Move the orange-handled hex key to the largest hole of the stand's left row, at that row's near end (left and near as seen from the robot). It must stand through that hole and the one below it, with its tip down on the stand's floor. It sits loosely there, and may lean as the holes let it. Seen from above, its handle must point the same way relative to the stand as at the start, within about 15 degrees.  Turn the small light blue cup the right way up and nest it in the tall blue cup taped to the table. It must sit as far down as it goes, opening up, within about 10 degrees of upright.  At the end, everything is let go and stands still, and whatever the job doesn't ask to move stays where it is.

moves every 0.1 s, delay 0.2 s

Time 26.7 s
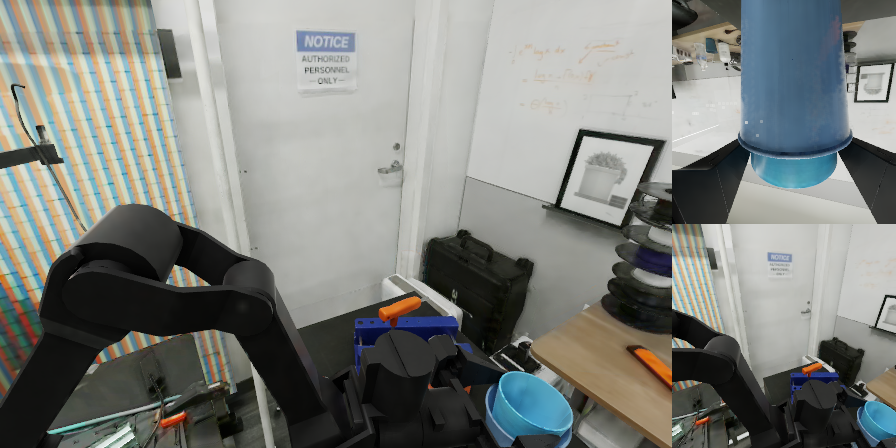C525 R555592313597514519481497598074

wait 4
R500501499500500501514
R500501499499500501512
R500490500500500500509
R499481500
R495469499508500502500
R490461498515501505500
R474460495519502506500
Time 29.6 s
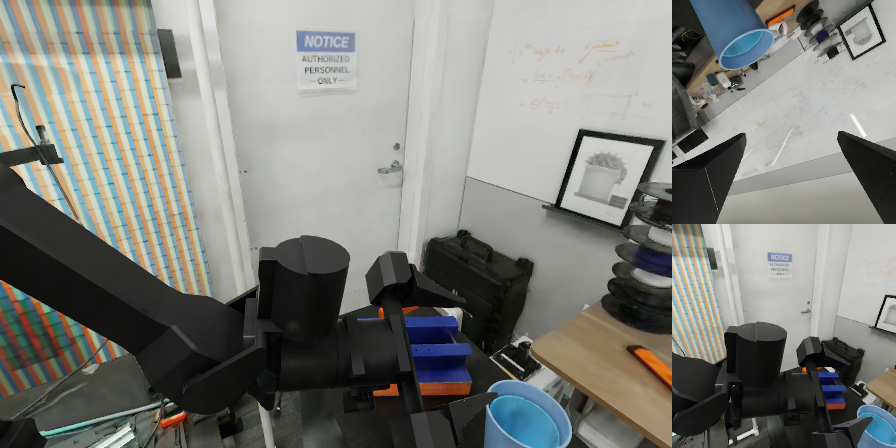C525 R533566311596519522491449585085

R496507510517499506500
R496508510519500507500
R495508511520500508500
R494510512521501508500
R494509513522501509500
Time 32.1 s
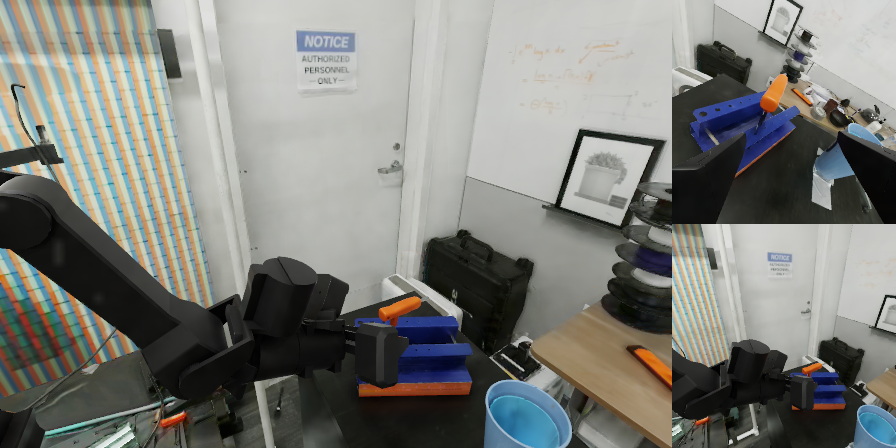C525 R513589337578538550563461432085

R493506507513504511500
R493505506511503509500
R494506504509503508500
R495505504508502507500
R496503504507502506500
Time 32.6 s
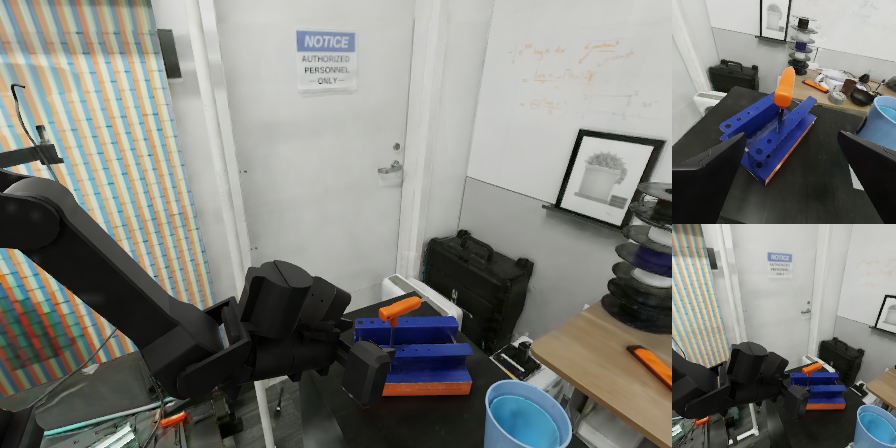C525 R509592340574541553562488422085

R497502503505502505500
R498501501502501503500
R499501500
hold
hold
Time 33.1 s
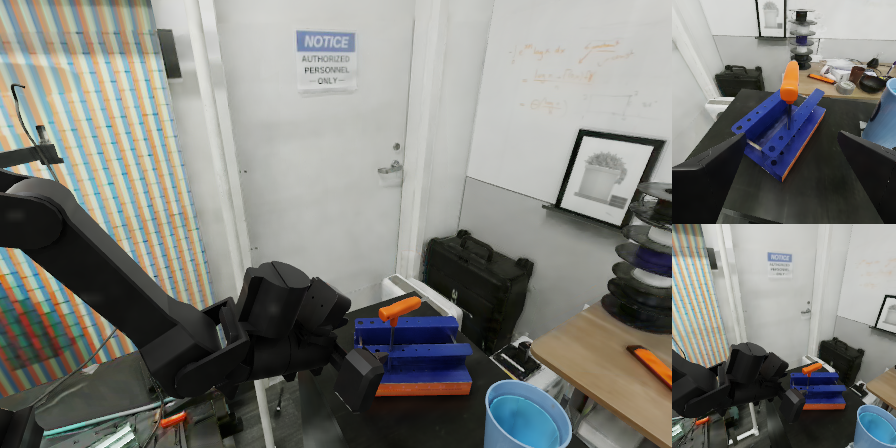C525 R507593341572543554560500420085

hold
hold
R505503504500500500480
R509505507500500499480
R511506508500500499491
R510505507500500500508
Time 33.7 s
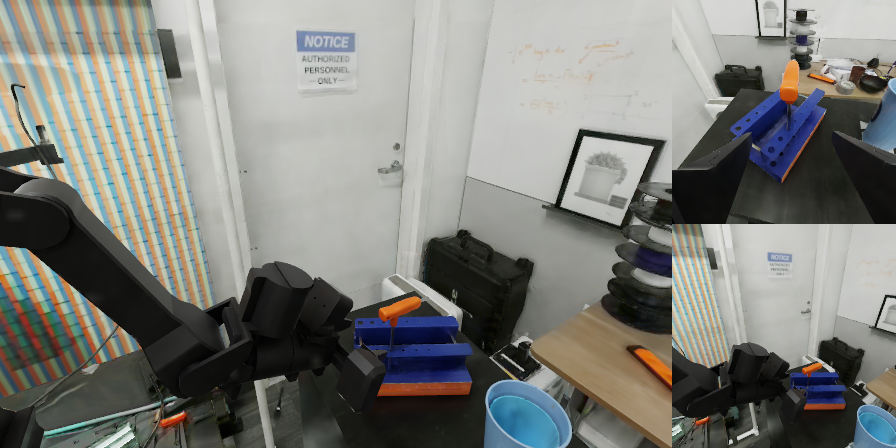C525 R509594342572542554560500420065

R506503504
R506503504501500500478
R506505505500500500480
R507505506500500500491
R507504505500500500508
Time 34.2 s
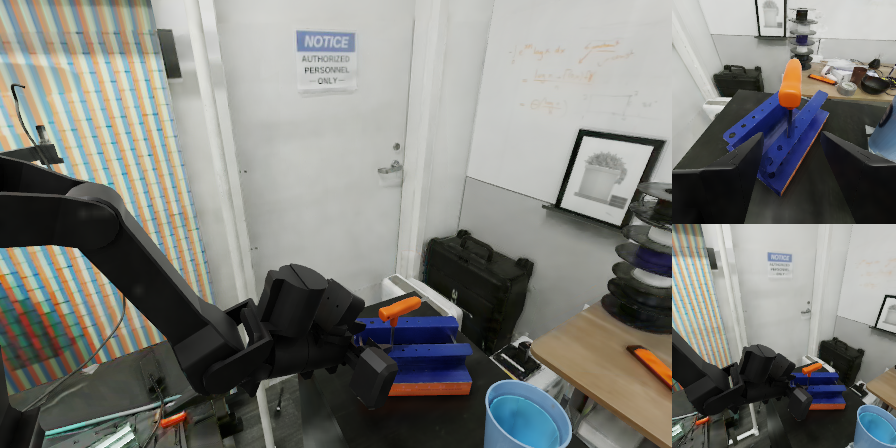C525 R513596345573542554560499420044

R506503504
R505503504
R504503503
R504502503500500500480
R504502503500500500480
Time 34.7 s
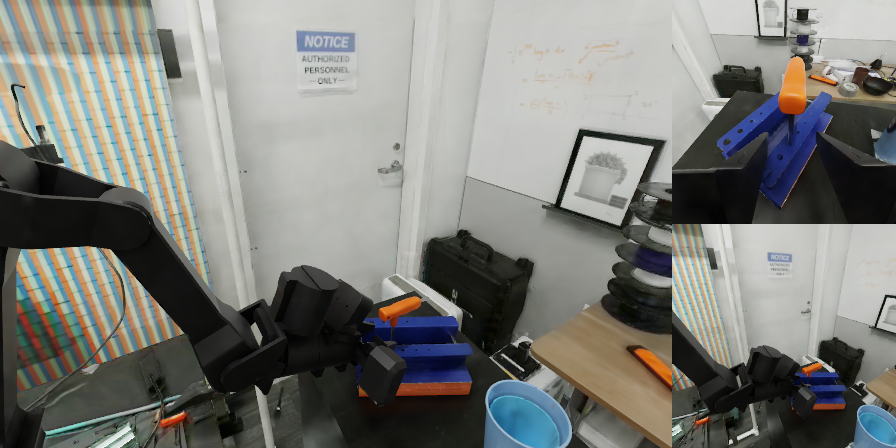C525 R515598347573542554560499420044

R505501502500500500492
R504502502500500500508
R504502503
R503503503
R503502502
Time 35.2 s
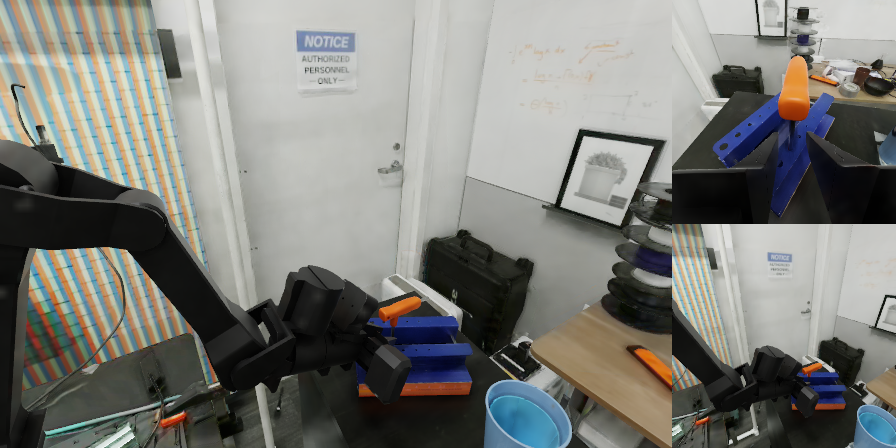C525 R517599349573542555560499420025

R503502502
R504501503
R504503502
R504503502
R503503502
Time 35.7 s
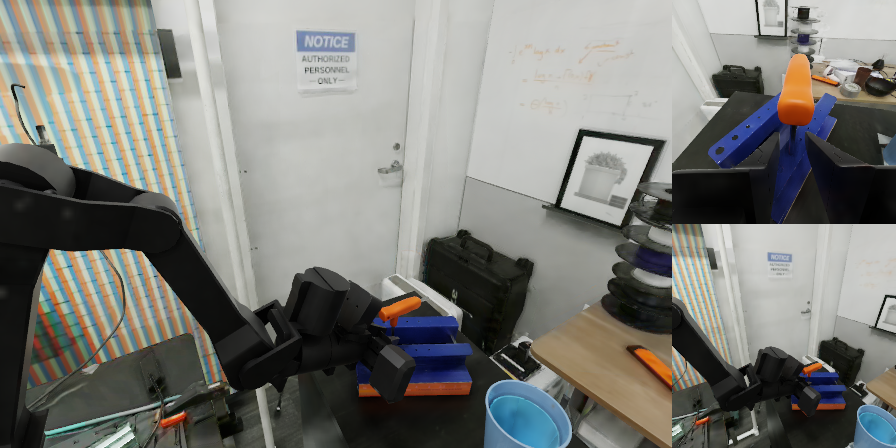C525 R519600350573542555561499420023

R502501502
R501500501500500500476
R500500500500500500476
R500500500500501500490
hold
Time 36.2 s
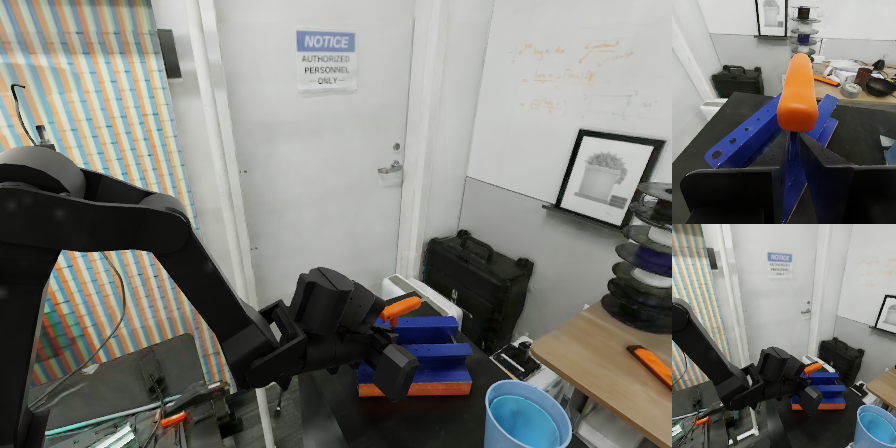C525 R520601351573542555561499420007

hold
hold
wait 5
R500492500
R500484500
R500473500
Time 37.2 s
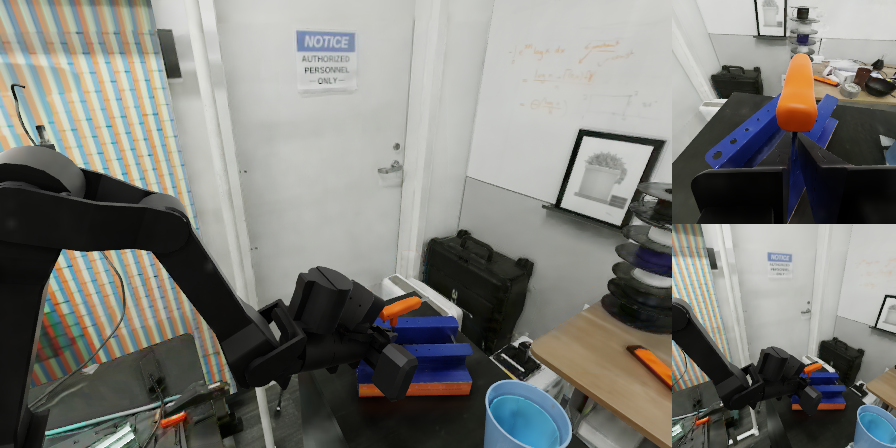C525 R520601351573542554560499420003

R500465500
R500461499
R499459500
R499461500
R500465500
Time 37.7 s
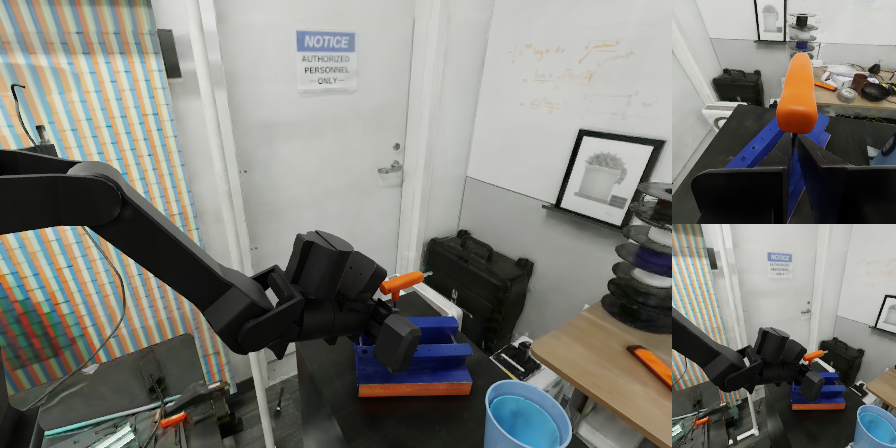C525 R520586350573542554560499420003

R500479501
R500491501
hold
hold
R490503516504498500497
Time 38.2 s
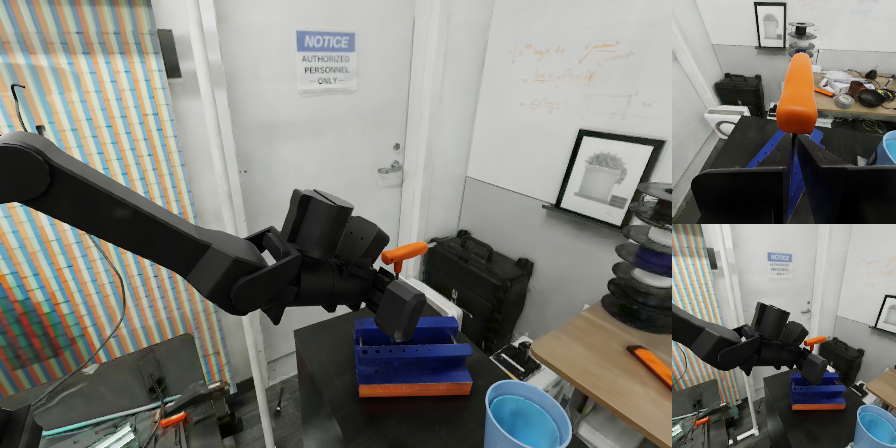C525 R520575350573542554560499420003

R468509544510496500497
R460511550511495500497
R476506528506497500497
R496500505
hold
hold
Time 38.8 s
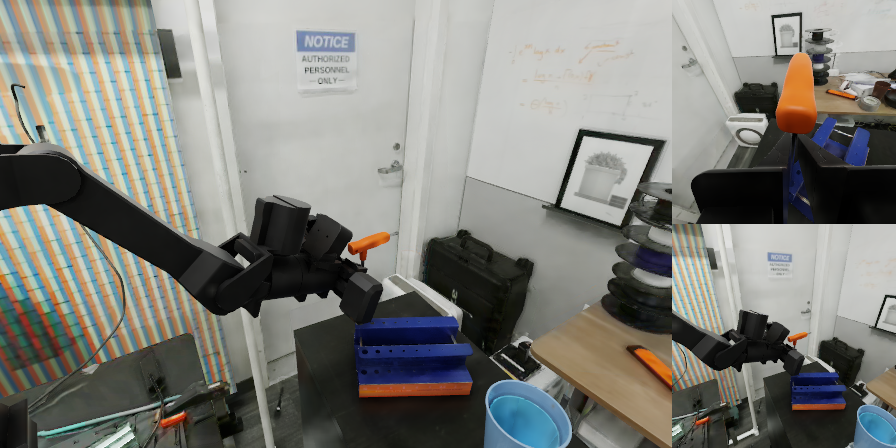C525 R509578365570536562563508423003

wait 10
R500504500
R501508500
R500509500
R500507501
R500506501
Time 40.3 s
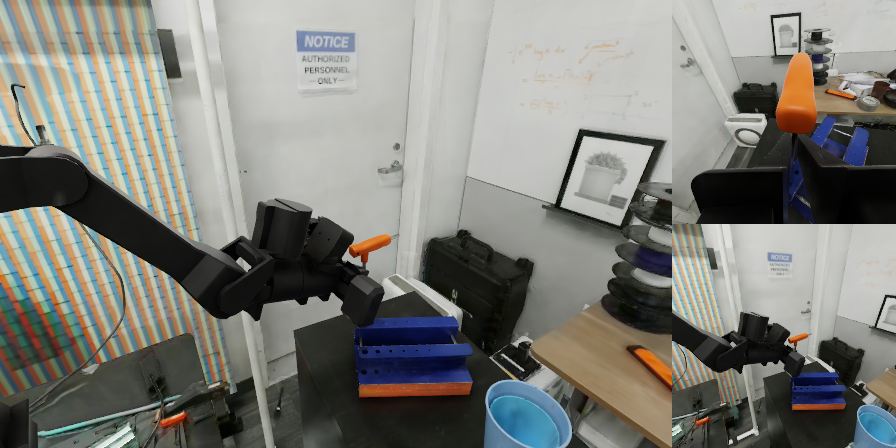C525 R509580365570535561563508423003

R500506500
R500508500
R500511500
R500513501
R499515501
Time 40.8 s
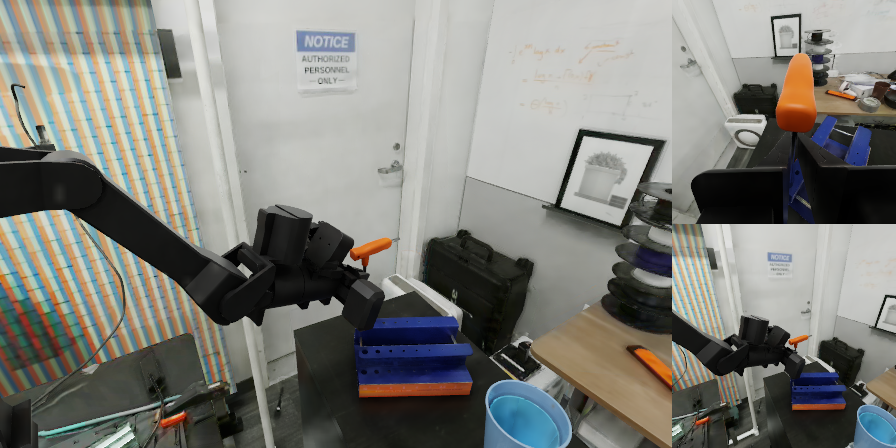C525 R509581365571534562564508423003

R498518500
R498520499498500503497
R498521499498500503497
R500500500500500500497
R500500500
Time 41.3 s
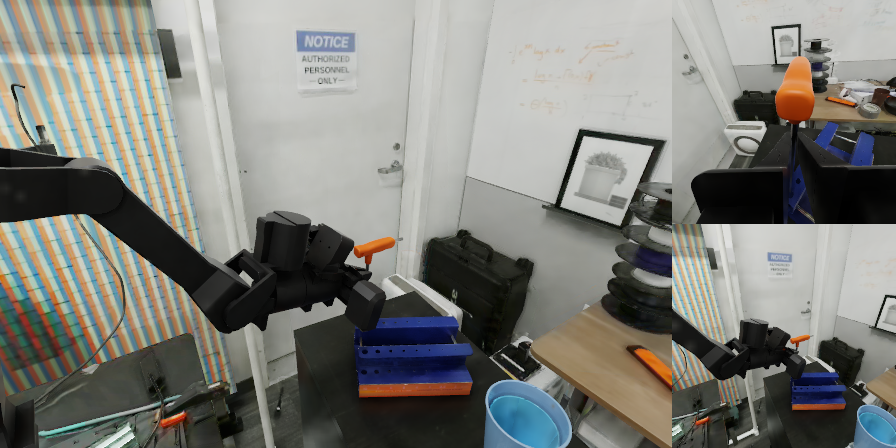C525 R511581366573529563563507423003

R498509500
R499510499
R498510498
R498508499
R497504498499500501497
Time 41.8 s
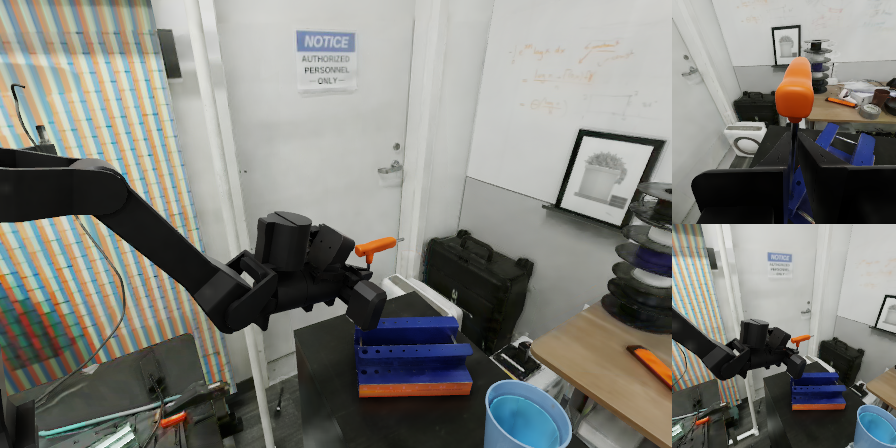C525 R511581367573528563563507423003

R496501496500500500497
R495501496501500499497
R495504496501501499497
R496502497501500498497
R496502497501500498497
R496502497501500498497
R499500498
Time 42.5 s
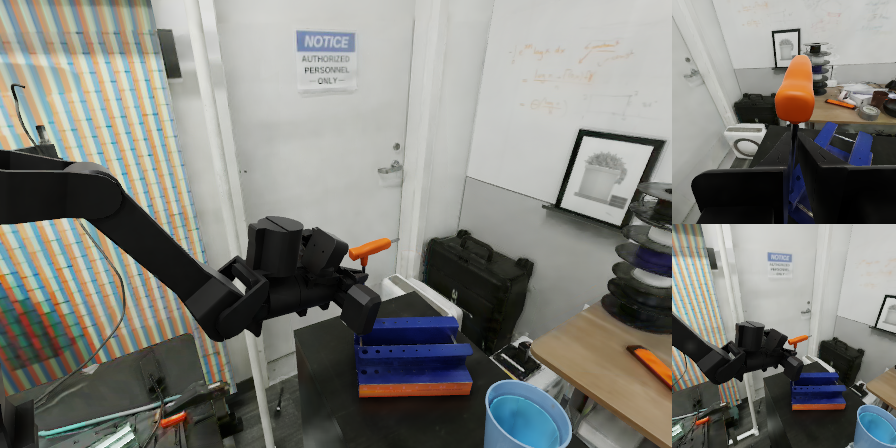C525 R509582365573526563563507423003

hold
hold
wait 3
R500502501
R500505501
R500505500
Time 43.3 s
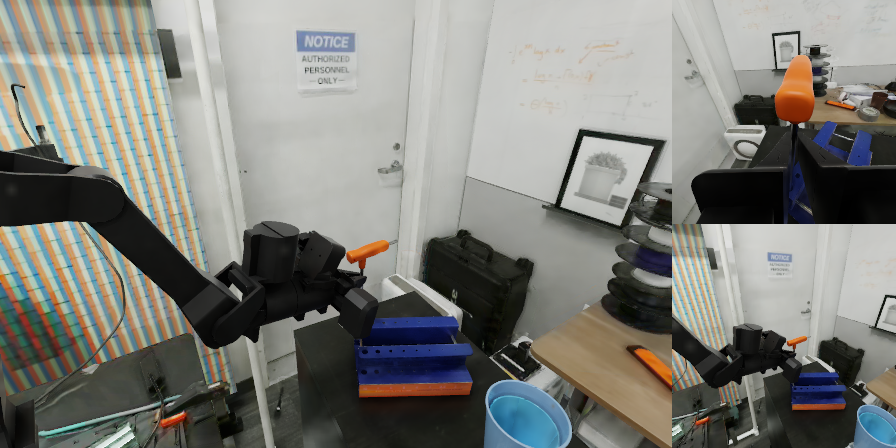C525 R508582364574525563564507423003

R500505501
R500505501
R501505500500500501497
R501504501
R500505501
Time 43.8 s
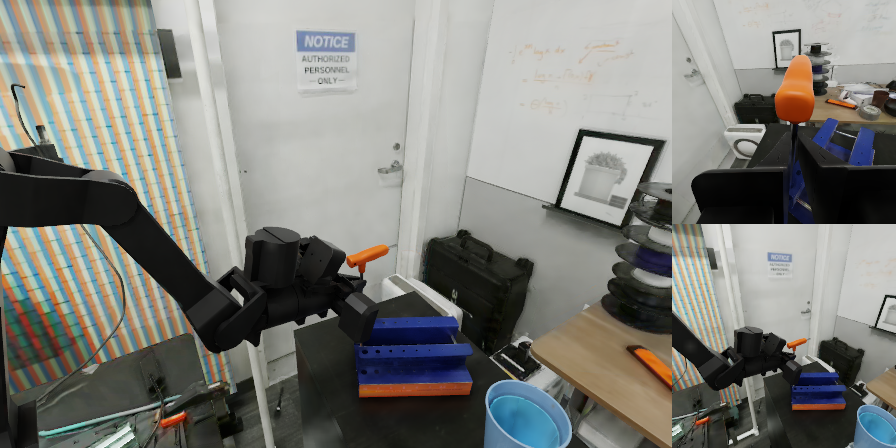C525 R508584365573525563564507423003

R500505501
R500505501
R500505501
R501503500
R500502500499500501497
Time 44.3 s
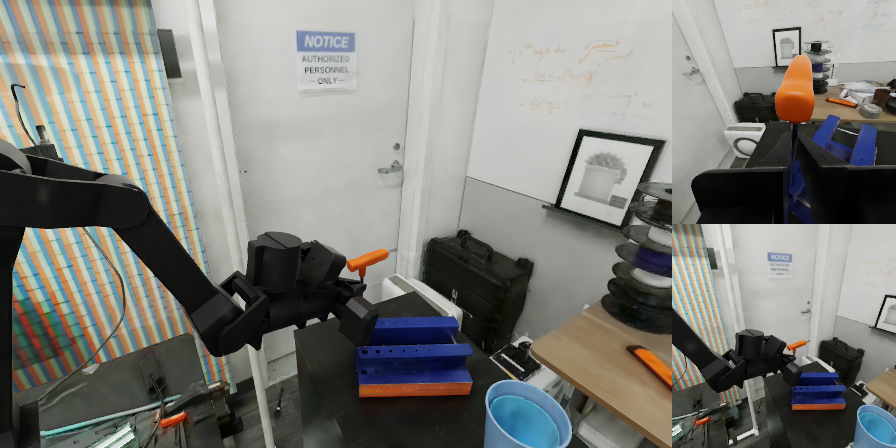C525 R508587365573525563564507423003

R500504500
R501504501
R501505500
R501505500
R501505500
